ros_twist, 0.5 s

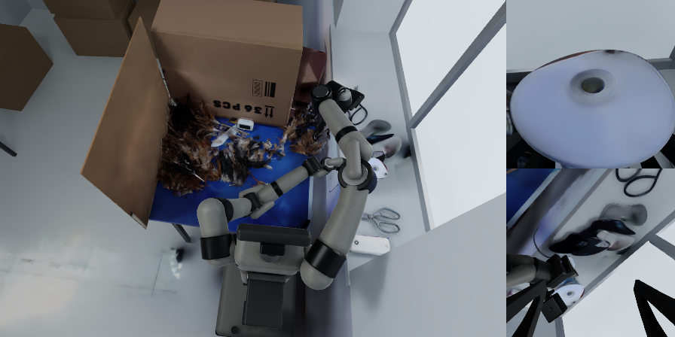R 512 -263 520, 12 -38 -92, 70 -63 35, 89. L 368 -399 337, -15 -96 -23, -99 16 0, 78. Camera -194 48 1392, 46 2 -89, 7 -100 1

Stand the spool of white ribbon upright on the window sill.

right_twist: {linear: {x: 0.000, y: 0.000, z: 0.000}, angular: {x: 0.00, y: 0.00, z: 0.00}}
right_gripper: {position: 0.089}
left_twist: {linear: {x: -0.042, y: -0.059, z: -0.041}, angular: {x: -0.01, y: 0.00, z: -0.13}}
left_gripper: {position: 0.037}
